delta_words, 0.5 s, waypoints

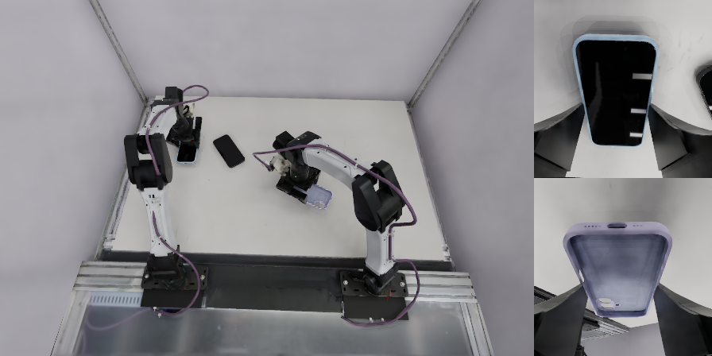R 134 873 444, 5 100 4, 50 -6 86, 75. L -308 918 675, 2 95 32, 100 -1 -4, 75. Camera 949, 0 87 49, 100 0 0

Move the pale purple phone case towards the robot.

R left 47 up 5 away 9 tipaway 2 ccw 28 tipright 1 close 13 L left 1 down 15 tipnear 1 open 15
